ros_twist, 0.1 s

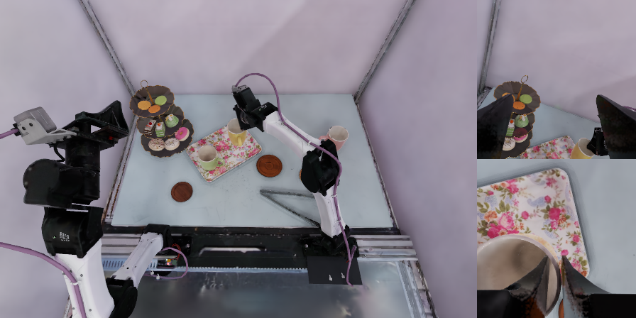R 459 9 159, 65 23 -72, 35 -94 2, 9. L 179 328 552, 95 17 25, 6 -92 38, 83. Camera -176 9 951, 51 2 -86, 1 -100 -2

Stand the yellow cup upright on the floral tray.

right_twist: {linear: {x: 0.023, y: 0.132, z: -0.039}, angular: {x: -0.02, y: -0.01, z: 0.27}}
right_gripper: {position: 0.000}
left_twist: {linear: {x: -0.001, y: 0.016, z: 0.000}, angular: {x: 0.03, y: 0.03, z: 0.08}}
left_gripper: {position: 0.084}
